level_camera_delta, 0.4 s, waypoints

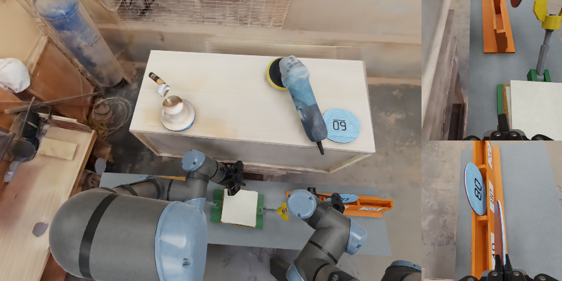R 369 892 62, 48 87 3, -10 9 -99, 5. L 101 935 153, 60 79 -13, -12 -7 -99, 0. Camera 1770, -3 94 35, 100 3 0

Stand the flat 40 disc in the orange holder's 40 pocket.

R527495524467501560495 L500500500500500500500
